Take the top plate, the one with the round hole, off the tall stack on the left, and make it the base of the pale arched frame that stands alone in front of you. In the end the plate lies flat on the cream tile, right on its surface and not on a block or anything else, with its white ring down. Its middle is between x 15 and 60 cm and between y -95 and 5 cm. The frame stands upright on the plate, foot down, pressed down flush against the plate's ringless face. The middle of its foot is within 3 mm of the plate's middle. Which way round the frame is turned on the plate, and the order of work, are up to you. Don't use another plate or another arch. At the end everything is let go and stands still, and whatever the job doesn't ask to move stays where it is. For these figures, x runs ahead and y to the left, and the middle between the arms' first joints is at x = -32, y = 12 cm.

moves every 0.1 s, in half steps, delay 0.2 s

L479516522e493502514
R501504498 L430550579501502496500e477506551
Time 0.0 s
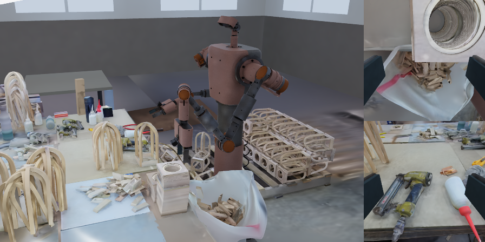C520 R447694803412536469467502594078e586668865 L502677603498600500468499595078e552666617

R501504498 L401574623500504494500e468504575
L420560611e473502567
L464526557e487502536
L491504518
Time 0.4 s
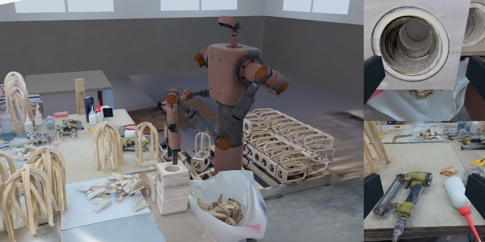C520 R447694803412536469467502594078e586668865 L486689621500600500470500596078e549666623

L498500506
L498500506
L498498506
L499498504
hold
L500504500500500500482
L500506500500500500482
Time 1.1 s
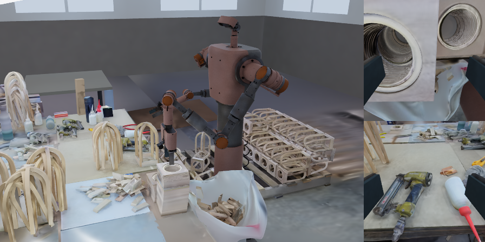C520 R447694803412536469467502594078e586668865 L486689622501600500470500595078e548667627

L500508500500500500494
L500506500e509500476
L500506500e509498469
L501506496
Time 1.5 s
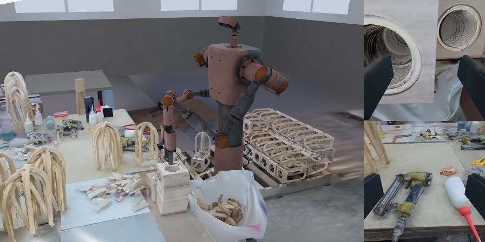C520 R447694803412536469467502594078e586668865 L485691623500600501469499595061e549667626

hold
L500502500500500500481
L500504500500500500481
L500506500500500500494e508498479
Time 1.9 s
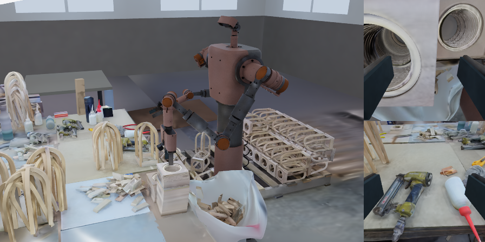C520 R447694803412536469467502594078e586668865 L485691622500600500470500595048e550667623

L500506500e507498475
L501504498
L500504500
L500504500
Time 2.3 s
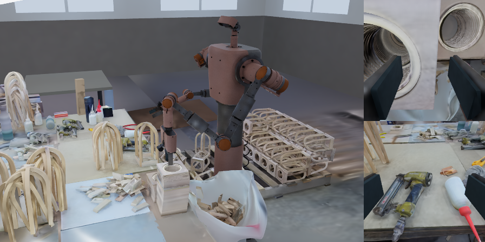C520 R447694803412536469467502594078e586668865 L486692622501600500470500595043e551667620

L500504500
L500504500e506498485
Le504498484
hold
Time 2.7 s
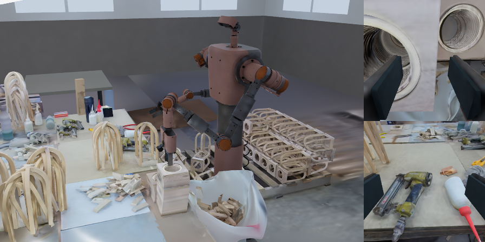C520 R447694803412536469467502594078e586668865 L485693623500600501469499595043e551667620

hold
hold
L500500500500500500460
L500500500500500500460
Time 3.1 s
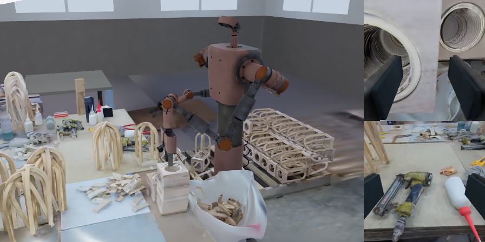C520 R447694803412536469467502594078e586668865 L486694622501600501470500595043e552666618

L500500500500500500474
L500500500500500500474
L500500500500500500474
hold
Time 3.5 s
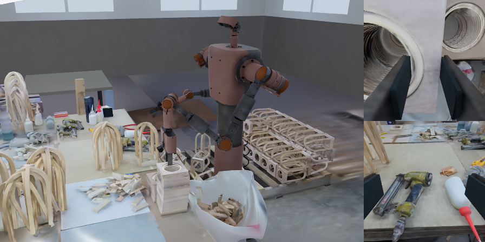C520 R447694803412536469467502594078e584669865 L486694622501600501470500595027e550666619

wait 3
R492486486494496493500 L499474502
R482470474489494490500 L499450504
R468448458484490486500 L489424524507500505490
R463436446477486481500 L480410544516500508490
R457428443477486481500 L471410562526500510490
R456430445477486481500e372544482 L465418570532500512490e459464519
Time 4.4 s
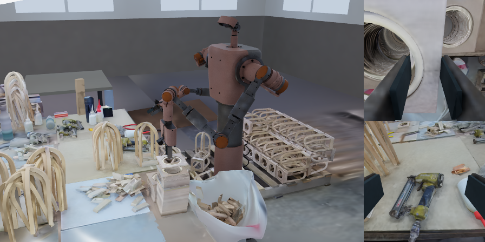C520 R443686794420543458462518591078e570675867 L484680626499600505469495595027e545661620

R459428444477486481500 L464420574534500513490e465466513
R461428443477486481500 L467420573532500512490
R468428443477486481500 L466420575532500512490
R474428443477488481500 L466420575534500513490e473470516
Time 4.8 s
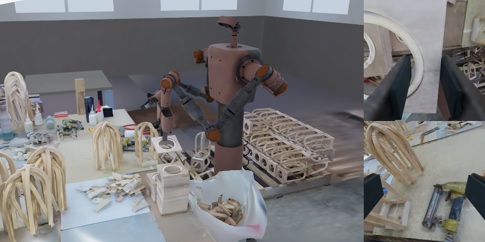C520 R435673782433546442458540581078e544682863 L477663641490595528470470590027e537654625

R480430444477486481500 L467420573534500513490e480472501
R485428443475486480500 L467420573532502512490
R492430442475486480495 L467422573532500512490
R494432440477486481495 L468420575534500513490e486482510
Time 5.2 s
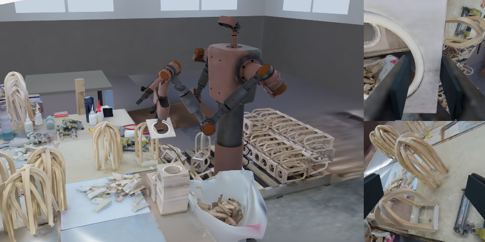C520 R431659771446545429459560569078e522683855 L470646657482585550473447580027e531649629

R501432441477486481495 L468420574534500513490e491484497
R504432442475486480500 L469422572532500512490
R507432441476486478500 L467422571532500512490
R510430440476486478500 L468420574534500513490e492490510
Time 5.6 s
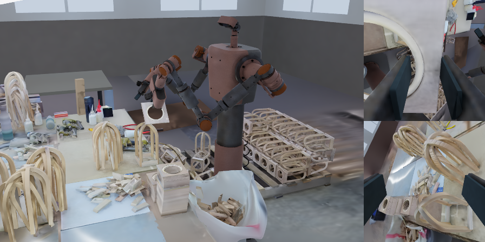C520 R432645759461538416464577553071e506681844 L463630672475568569478427564027e528645633

R513432441477486481494 L468420574534500511490e496494500
R518432440475486480494 L470424570530500511490
R519432439476486478494 L468422569532500512490
R518434440476486478500 L468420574534500513490e496498516
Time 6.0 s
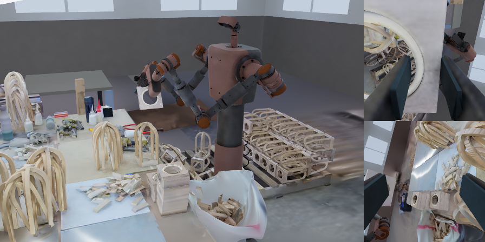C520 R435631747475528407473590534067e496678832 L456613688469547583485412544027e526644637

R520432441475484480495 L468422574533500510490e500500496
R520432441475484480500 L471424572530500511490
R518432440476486478500 L470426570532500512490
R518432440476486478500 L471424572532500512490e497496490
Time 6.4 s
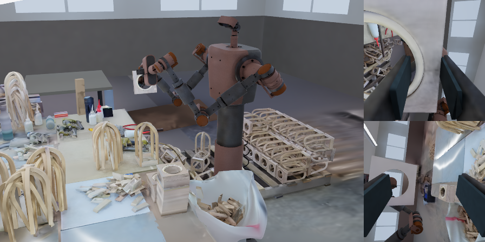C520 R438617734489514402486598515060e491675819 L448596703465523591493403521027e525643640

R516446452481488482495 L476440559525500507490e497494486
R513460464486492486495 L481456544519500505490
R507478481493496495500 L490476522509500503490
R502494494 L499494508e499498491
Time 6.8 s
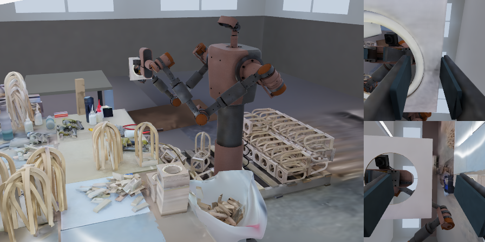C520 R441606724498501400499600501056e490672809 L443582715464502593499400501027e525642640

Le500500487
hold
hold
hold
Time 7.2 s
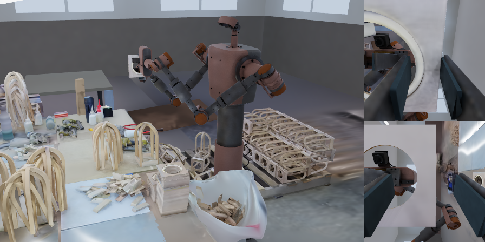C520 R442605723499500400500600500056e490672806 L443581717465500594500400500027e525641640

R500500487498500499492
R502502477499500497492
R505502476
R503500486
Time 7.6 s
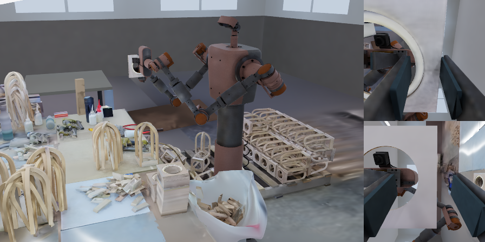C520 R442605721499499400500600499049e490672806 L443581717465500594500400500027e525641640

R500500489500498500493e496500511
R500500487500498500493e495500513
R500502487
R500502487
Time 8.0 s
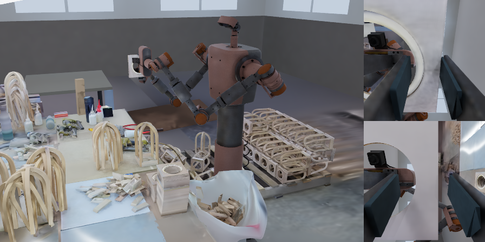C520 R442605718500499400500600499043e490672805 L443581717465500594500400500027e525641640

R501502485
R502502490
R502500494e501502509
Re498502510
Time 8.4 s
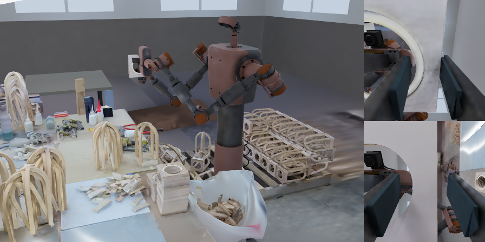C520 R442606716500499400500600499043e490672805 L443581717465500594500400500027e525641640

R500502500498500499460
R500500500498500499460
R500500500500500500473
R500500500500500500474
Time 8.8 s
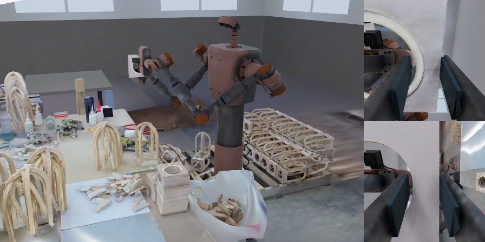C520 R443605715500499400500600499027e490672806 L443581717465501594500400501027e525641640

R500500500500500500474
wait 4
L500500500500500500519
L500500500500500500519
L500500500500500500511
hold
hold
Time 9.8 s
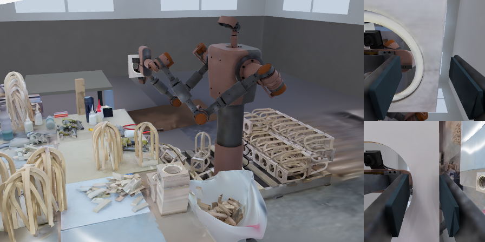C520 R443605715500499400500600499027e490672806 L443581717465500594500400500045e524641640

hold
L509480476500500500517
L517460453500500500517
L519452443501500503520e497472427
L519452443501500503516e500468413
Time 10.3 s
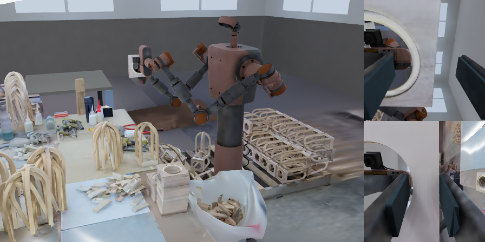C520 R443605715500499400500600499027e490672806 L445578712465500594499400500062e524639636

L509474465
L502492488
hold
hold
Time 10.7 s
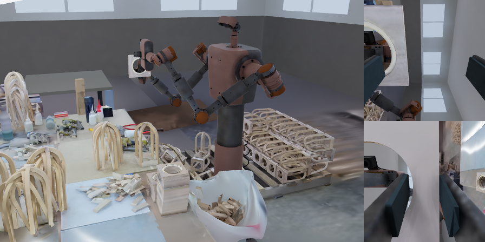C520 R443605715500499400500600499027e489672806 L447571704465500594501400500078e524635626

R493514497505500504490e496498505
R467552492519504511490e480492520
R434602495538506523490e458482540
R400646512557506532490e440470559
R368680545572506535490e430458574
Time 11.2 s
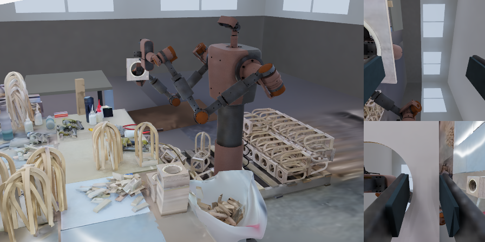C520 R436616714497513401491599513027e485669811 L447571704465500594501400500078e524635626

R346694592580506536490e429450582
R334692648584506533490e434444591
R338674694582506526490e442442592
R357642720577506518490e453442585
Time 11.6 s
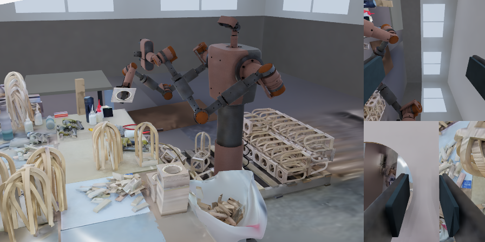C520 R406656732484562423467570563027e472660826 L447571704465500594501400500078e524635626

R387606718567506510490e466448575
R421570684550506504490e477458557
R456538618530506500490e489474536
R483512547511504500490e494490515
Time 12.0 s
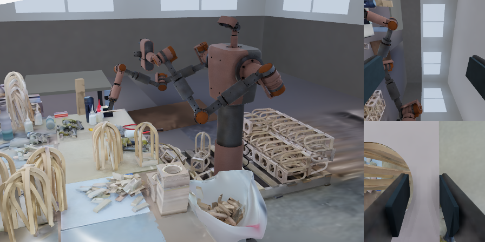C520 R381680775475588461464529589027e464651840 L447571704465500594501400500078e524635626

R497500507
hold
hold
hold
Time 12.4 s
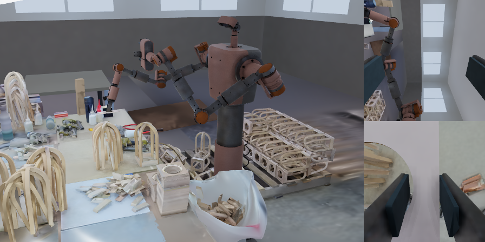C520 R379682781474590466466525591026e464649842 L447571704465500594501400500078e524635626

R489520496502500501490e502506490
R464578487505506504490e509522463
R451648477512510507490e520540435
R465702472521504508490e531550416
R498720471526498505490e539550412
R524696477526494503490e539542423
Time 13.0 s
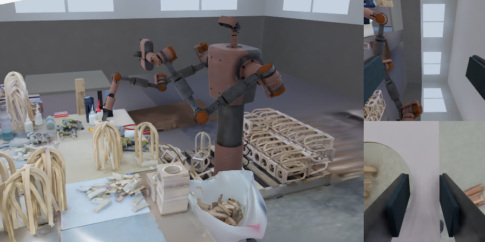C520 R370708777467591475468514594026e467654832 L447571704465500594501400500078e524635626

R528628481516492502490e528526448
R518552487506496500490e512512479
R504510495
hold
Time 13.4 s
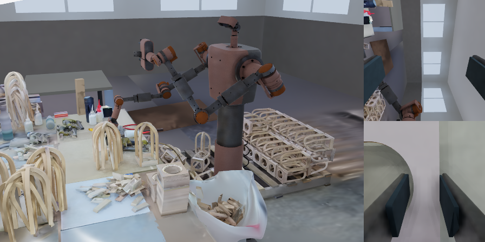C520 R374737773467593486464502593027e472661821 L447571704465500594501400500078e524635626

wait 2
R499504502
R500510500
R500512500
R500512500
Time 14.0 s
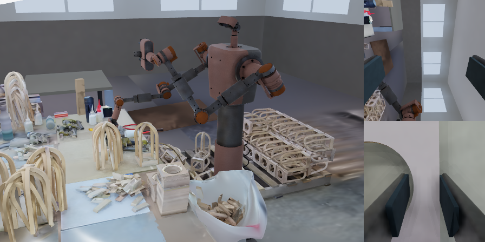C520 R374738773466593486465502594027e472661820 L447571704465500594501400500078e524635626

R500512500
R500512500
R500512500
R502512501
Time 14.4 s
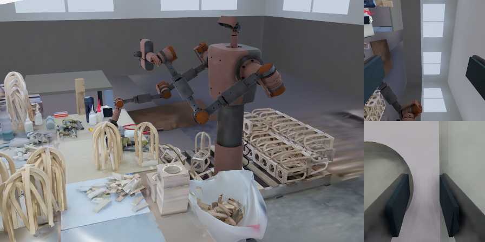C520 R373740774466593486465501594027e472661820 L447571704465500594501400500078e524635626

R502512501
R500512500
R501512498
R501512498
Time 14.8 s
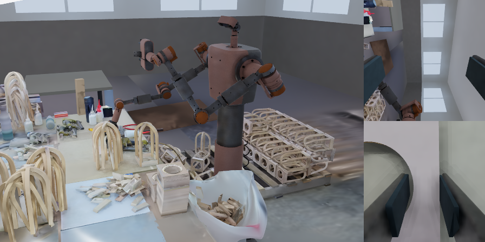C520 R373743774466593486465501594027e472661819 L447571704465500594501400500078e524635626

R500500500
R500500500
hold
R502500501
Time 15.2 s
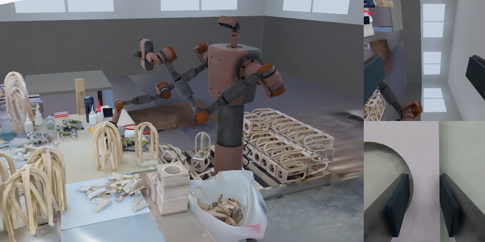C520 R373743774466593486465501594027e472661819 L447571704465500594501400500078e524635626

R502498501
hold
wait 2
R502500501500500500516
R502500501500500500516
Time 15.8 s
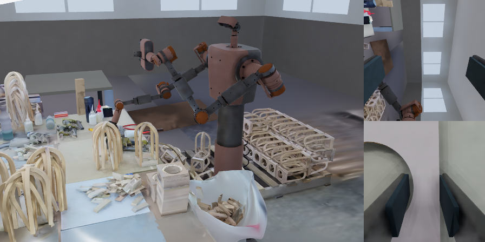C520 R373743774466593486465501594027e472661819 L447571704465500594501400500078e524635626

R500500500500500500509
hold
hold
hold
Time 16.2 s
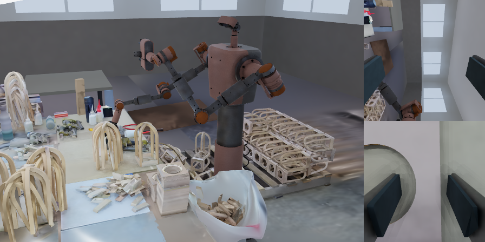C520 R373743773466593486465501593043e473661820 L447571704465500594501400500078e524635626

R500476500
R500452500
R518428498499496502500
R537414499499492504500
R563426498496484505508
R579436495496480505508
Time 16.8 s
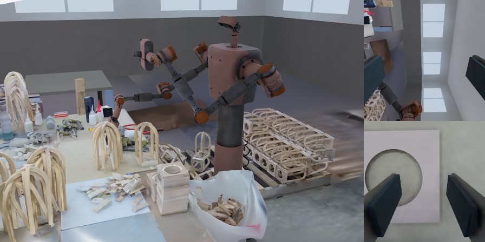C520 R378729773466593485462501592042e476664825 L447571704465500594501400500078e524635626

R589446501496480505508
R590446499496480505506
R588446499496480505508
R588444499496480505506
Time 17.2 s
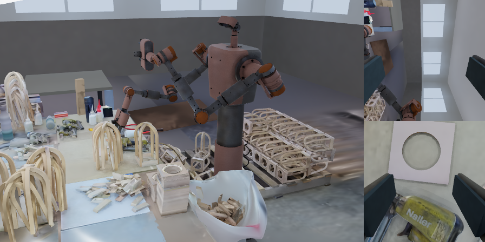C520 R396717772466591477449503586055e485671836 L447571704465500594501400500078e524635626

R588444499496480505507
R588444499495480507506
R586442493495480507507
R585442489496480505505
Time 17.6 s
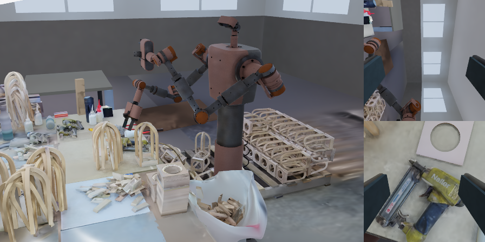C520 R414705772466589469436503577067e492675844 L447571704465500594501400500078e524635626

R581440477496478505505
R579438470495478507500
R573436459493478506500
R567434452494478504500
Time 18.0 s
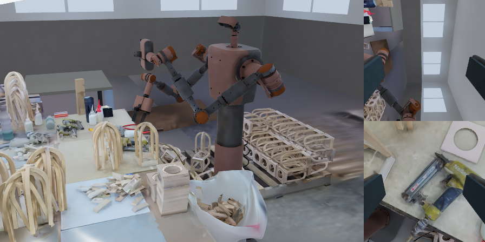C520 R432692767469587461425502566075e495676848 L447571704465500594501400500078e524635626

R559436445496478505500
R556434435495478507500
R555436433493478506500
R553434432493478506500
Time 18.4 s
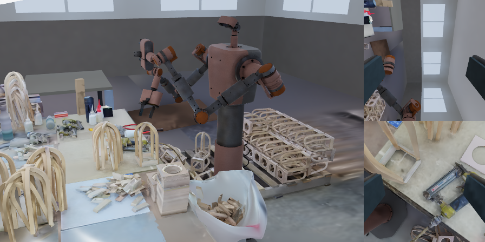C520 R445679757472584454416502553075e491675842 L447571704465500594501400500078e524635626

R542446445496482505500
R534458455497486503500
R517478477499492502500
R505494493
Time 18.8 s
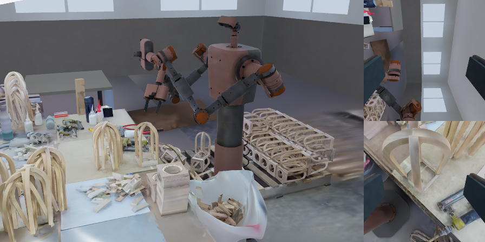C520 R454669745476582448409501542075e486673833 L447571704465500594501400500078e524635626

hold
hold
hold
R492522482500500500482
R483546464500500500482
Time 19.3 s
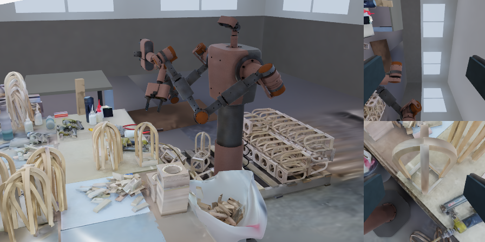C520 R455667744477582447408500540075e486673830 L447571704465500594501400500078e524635626

R486550463500500500494
R490544471500500500485
R490538475501500498485
R492530480501500498495
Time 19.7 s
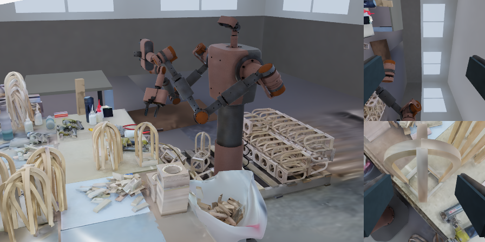C520 R452676738476582447409499540049e488675830 L447571704465500594501400500078e524635626

R494524483
R496520488500500500490
R497516490500500500491
R496514492
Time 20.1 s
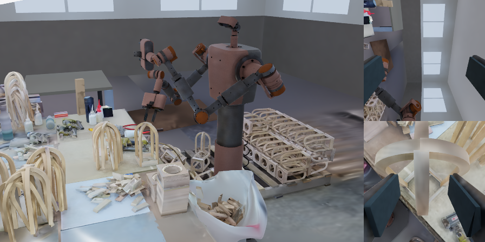C520 R450681734477582447409500540039e490676829 L447571704465500594501400500078e524635626

R496512492
R498510493
R498510493
R498512493
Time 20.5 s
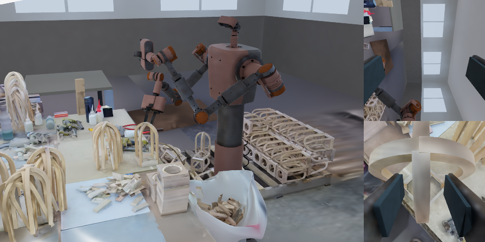C520 R450684732477582447409500540037e491676829 L447571704465500594501400500078e524635626

R497506497
R500502500
R500500500500500500463
R500500500500500500463
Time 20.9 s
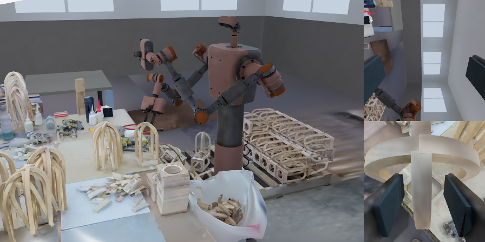C520 R449685732477582447409500540037e491677829 L447571704465500594501400500078e524635626

R500500500500500500483
R500500500500500500486
R500500500500500500486
R500500500500500500486
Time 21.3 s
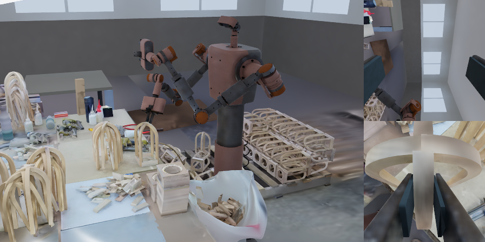C520 R449685732477582447408500540015e490676828 L447571704465500594501400500078e524635626

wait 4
R500474500
R498450499
R498418499
R498396499
R480406525
R462424550
